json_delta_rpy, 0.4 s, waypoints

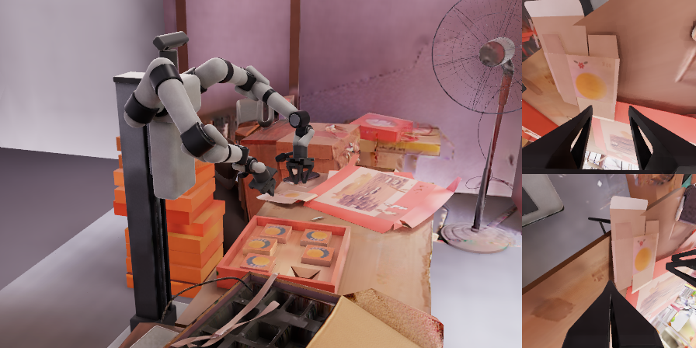R 301 137 56, 21 48 -85, 31 79 52, 0. L 367 289 60, 11 -29 -95, 36 90 -24, 51. Camera 906 -1661 824, -32 88 -34, 94 34 0

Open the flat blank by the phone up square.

{"right": {"position": {"x": 2.4, "y": 4.4, "z": -6.4}, "rotation": {"roll": 0.1, "pitch": -0.3, "yaw": 0.3}}, "left": {"position": {"x": -0.1, "y": 0.2, "z": 0.0}, "rotation": {"roll": 0.1, "pitch": -0.1, "yaw": 0.0}}}
